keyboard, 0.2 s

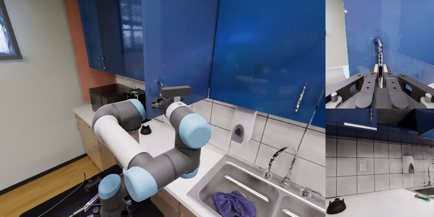R 0 206 610, -29 0 96, 96 0 29, 7. Camera 872, 0 38 92, 100 0 0

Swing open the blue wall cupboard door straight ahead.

> d1 s2 x7
